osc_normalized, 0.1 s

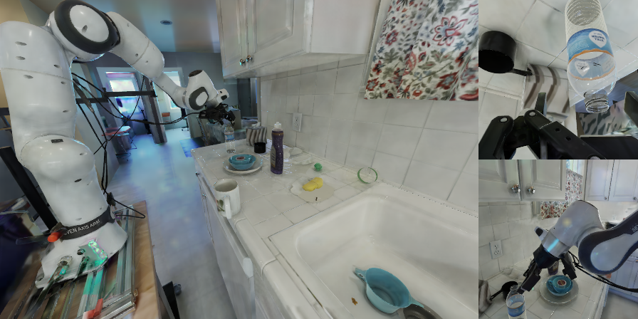R 672 289 199, 56 26 -79, -45 89 -1, 80. Camera 217 -603 376, 46 80 -38, 85 -52 -7

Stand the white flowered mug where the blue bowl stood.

[-0.097, -0.146, -0.019, -0.003, 0.011, -0.109, -0.82]
